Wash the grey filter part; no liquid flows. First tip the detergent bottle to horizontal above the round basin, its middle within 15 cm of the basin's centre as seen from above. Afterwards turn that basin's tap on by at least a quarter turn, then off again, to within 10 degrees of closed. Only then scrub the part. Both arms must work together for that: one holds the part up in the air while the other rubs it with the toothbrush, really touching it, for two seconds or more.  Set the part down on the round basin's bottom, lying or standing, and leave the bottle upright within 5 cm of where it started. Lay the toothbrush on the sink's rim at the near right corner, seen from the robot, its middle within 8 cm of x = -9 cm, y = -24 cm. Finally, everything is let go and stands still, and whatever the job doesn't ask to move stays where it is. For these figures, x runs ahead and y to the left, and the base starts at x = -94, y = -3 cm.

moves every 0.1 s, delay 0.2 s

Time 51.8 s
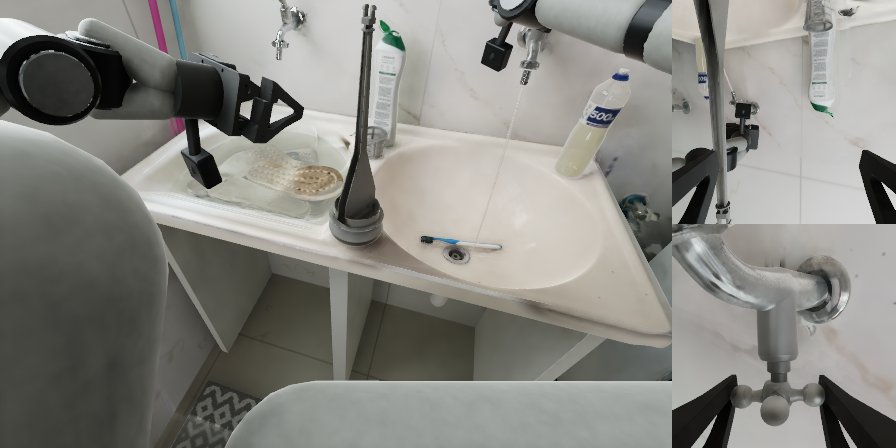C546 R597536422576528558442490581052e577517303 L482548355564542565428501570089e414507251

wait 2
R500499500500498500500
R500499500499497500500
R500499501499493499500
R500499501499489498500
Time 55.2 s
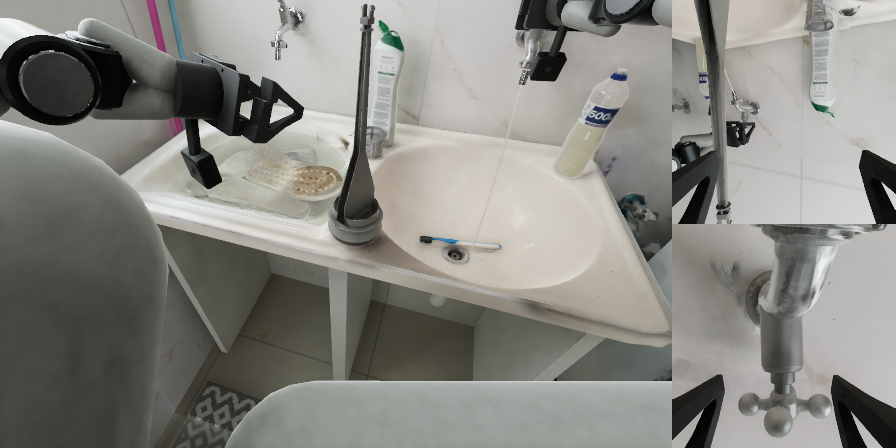C546 R595538424522528593403501523070e594513292 L482548355564542565428501570089e414507251

R497495500502517502500
R498495499502518503500
R498495499503518503500
R498495500503517503500
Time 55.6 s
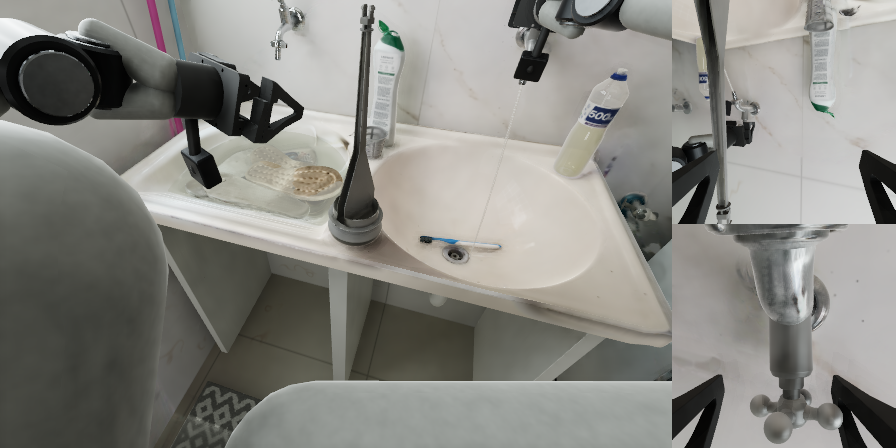C546 R597538424544528585412498547070e592514294 L482548355564542565428501570089e414507251

R502497499502518503500
R502499498501517502500
R499499498501515502500
R499500499501510502500
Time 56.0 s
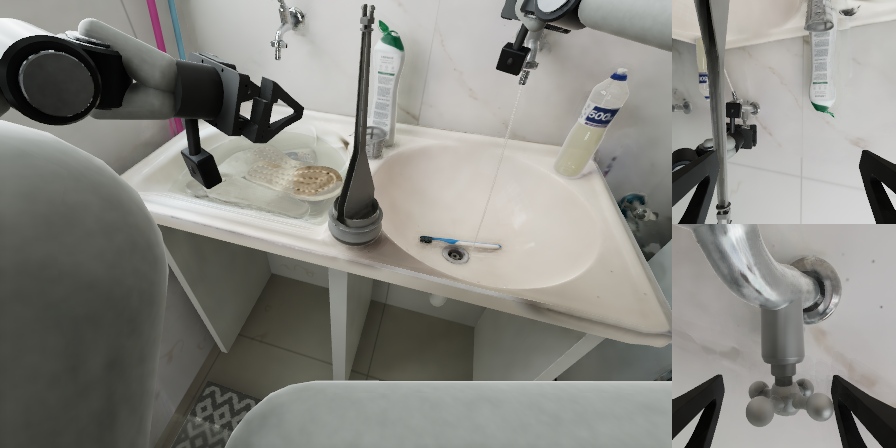C546 R597536423563527573426494566070e586515298 L482548355564542565428501570089e414507251

R500500499501507501500
R503500498500504501495
R502500499500502501495
R502499499500502500493
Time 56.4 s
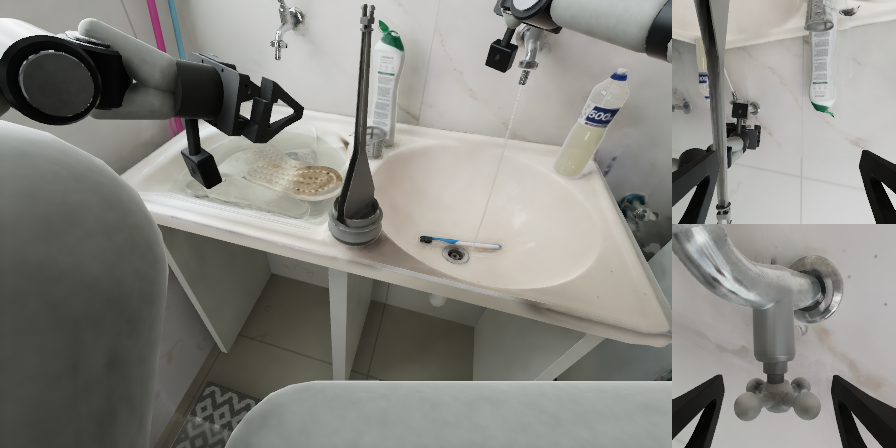C546 R596536423570527566434491575069e581516301 L482548355564542565428501570089e414507251

R502500499500501500493
R501500499500501500493
R501500499500501500493
R501499499500501500493
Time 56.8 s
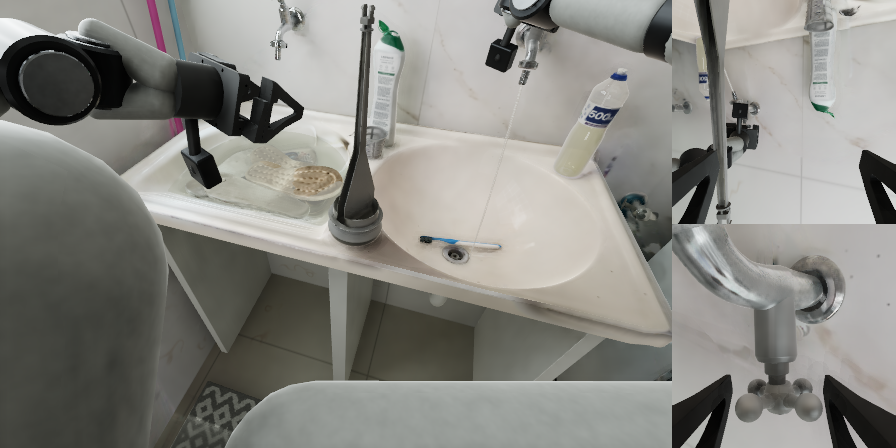C546 R597536423571527565435491575057e581516301 L482548355564542565428501570089e414507251

R501499499500501500493
R500499500500500500493
R500499500500500500493
R500499500500500500493
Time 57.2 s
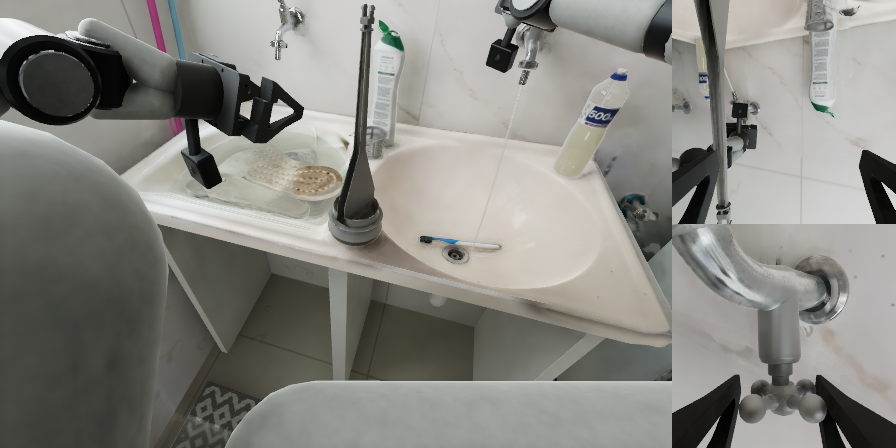C546 R597536423571527564435491576047e580516301 L482548355564542565428501570089e414507251

R500499500500500500493
R501499500500500500493
R500499500500500500495
R500499500500500500495
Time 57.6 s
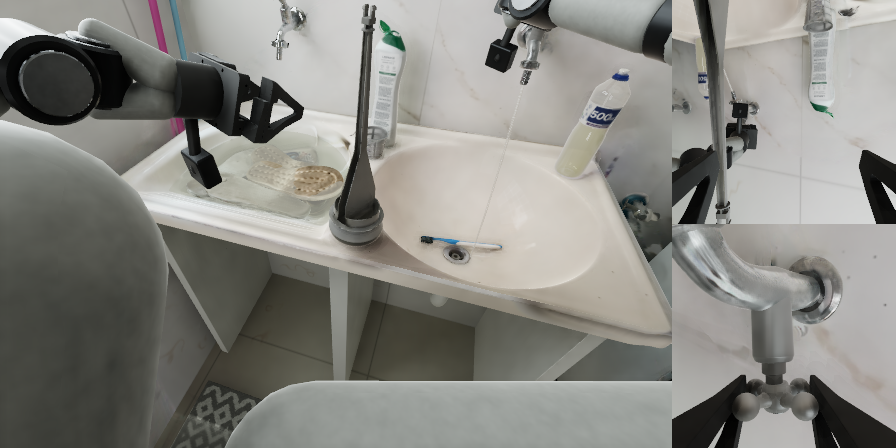C546 R597536423571527565435491576040e580516301 L482548355564542565428501570089e414507251

R500499500500498500506
R500499500499496500500
R499499501499491499500
R499498502499487498500
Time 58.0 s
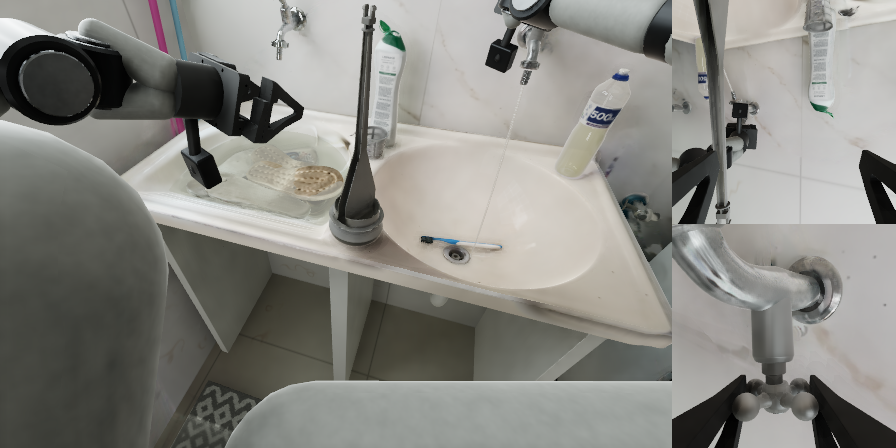C546 R597536423571527565434491575041e581516301 L482548355564542565428501570089e414507251

R498498502499483498500
R498498502498481497500
R498498502498480497500
R498498502498481497500
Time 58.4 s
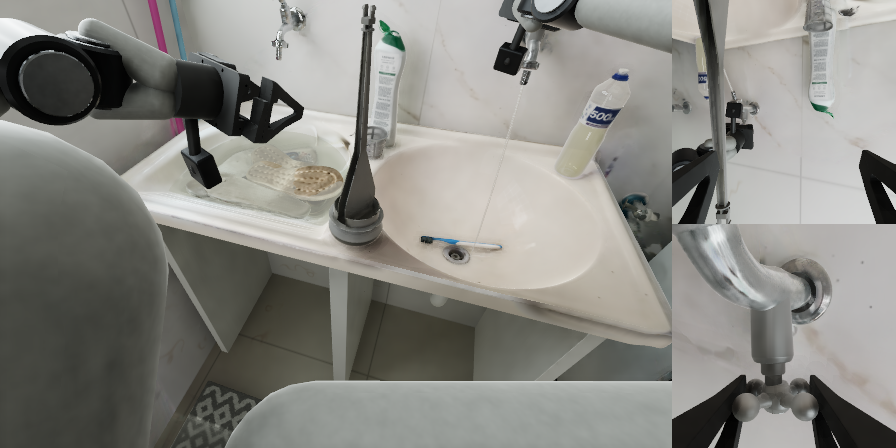C546 R596536424558527577422494562041e587515297 L482548356564542565428501570089e414507251

R499498501499481497500
R499498501499481497500
R499498501499481497500
R499499501498481497500
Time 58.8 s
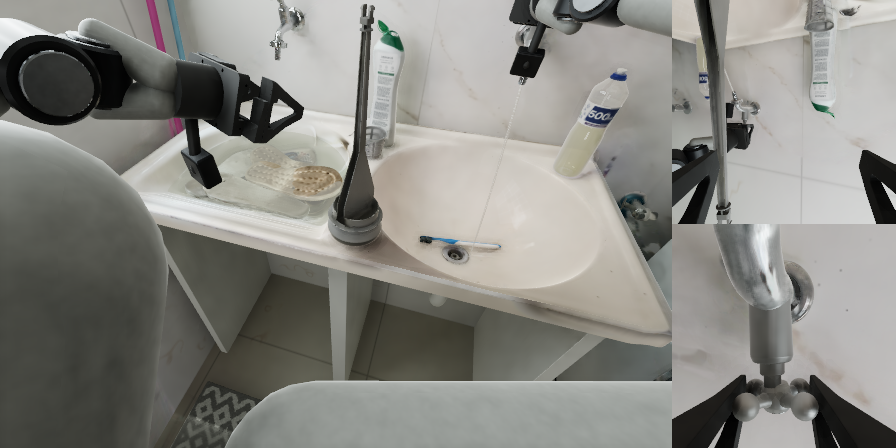C546 R594536425536527589407498538041e592513293 L482548355564542565428501570089e414507251

R499499500498481497500
R499499500498482498500
R499499500499484498500
R500499500499486498500
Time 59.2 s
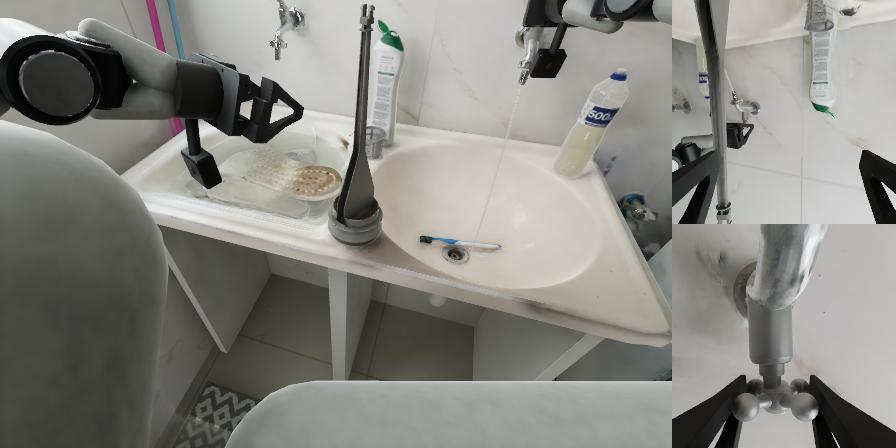C546 R593536425511528595401503511040e594513292 L482548355564542565428501570089e414507251

R500498500499490499500
R501498500499494499500
hold
R502498500
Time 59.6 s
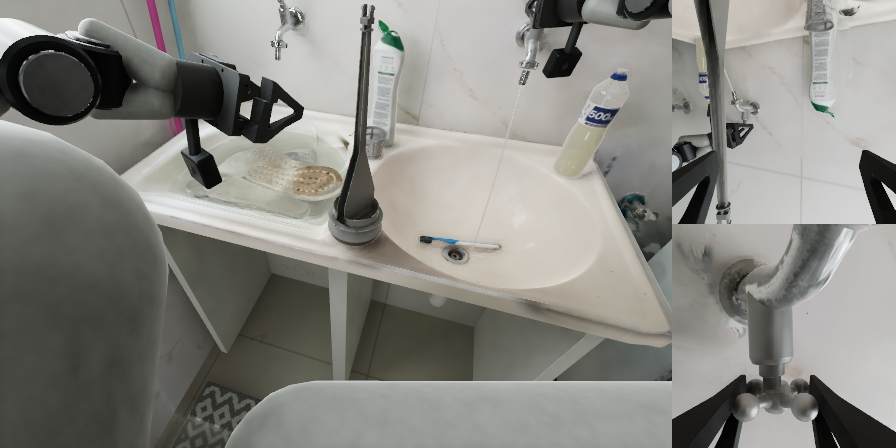C546 R592537425495529596400505493040e593514293 L482548355564542565428501570089e414507251

R501498500
R502498500
R502498500
R501498500
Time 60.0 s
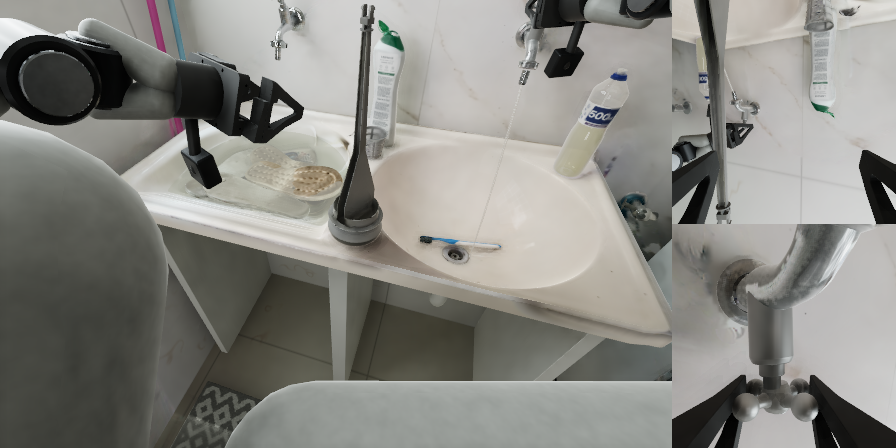C546 R592537425493529596401505491040e592514294 L482548355564542565428501570089e414507251

R501498500
R501498500
R501498500
R501498500
R501498500
R501498500
R501498500
R502498500500503500500
R502498500500505501500
R503498500501510501500
R503498499501513502500
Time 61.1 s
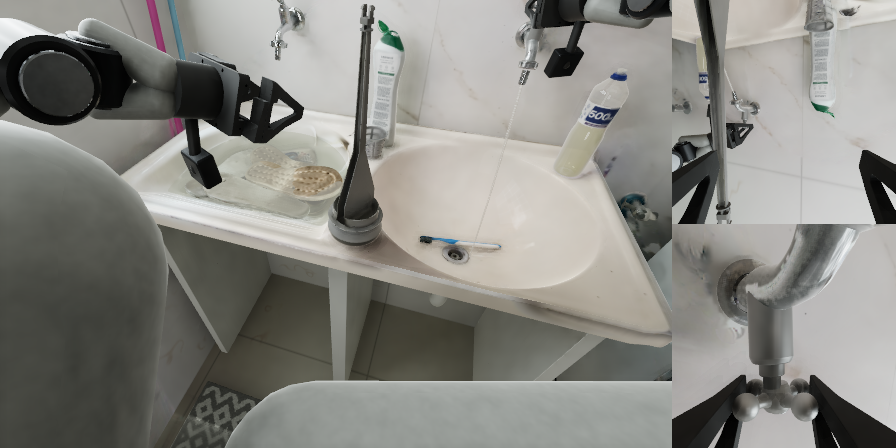C546 R592537425494529595400505492040e593514294 L482548355564542565428501570089e414507251

R504498499502516502500
R504498499502518502500
R505498499502519502500
R504498499501518502500
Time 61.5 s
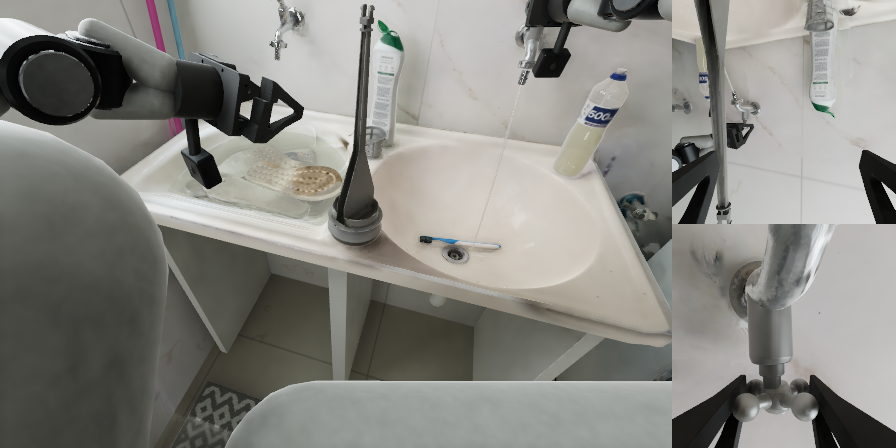C546 R593537425512528595401502512040e594513292 L482548355564542565428501570089e414507251

R505498498501519502500
R505498498502519502500
R504498498502519502500
R504499498502519502500
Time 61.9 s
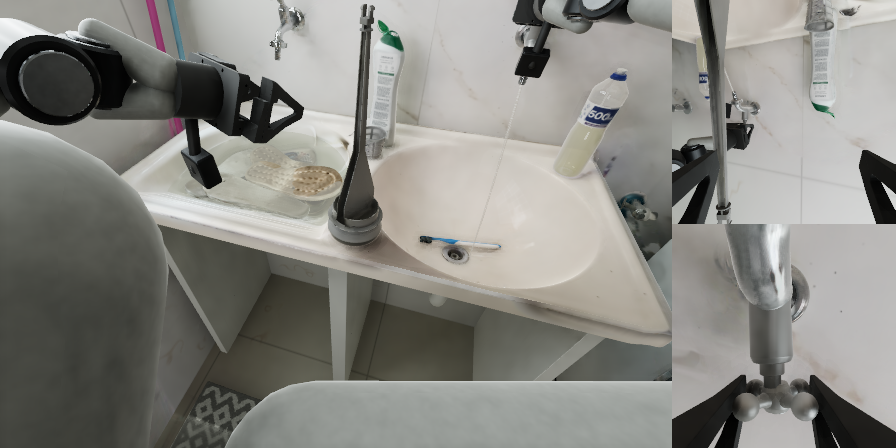C546 R594536425536527589408498538040e592513293 L482548355564542565428501570089e414507251

R503499498501519502500
R503500497501518502500
R503499497501516502500
R502500498501515502500
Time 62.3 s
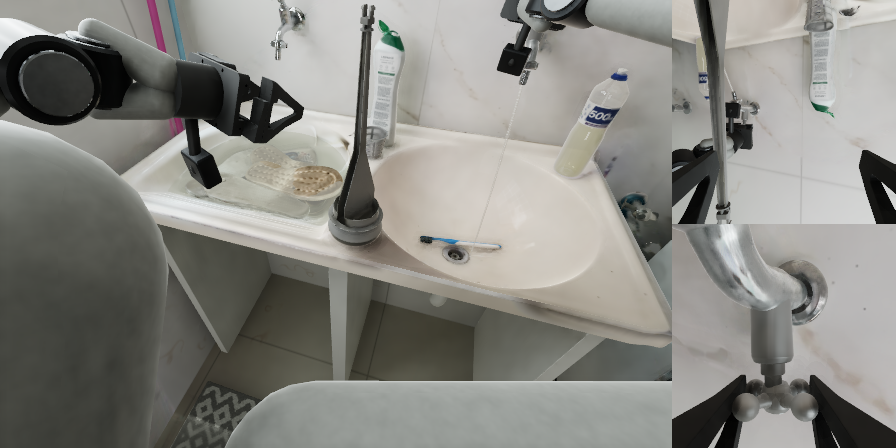C546 R595536424558527577421494561040e587514297 L482548355564542565428501570089e414507251

R501500499501511502500
R501499499501507501500
hold
hold
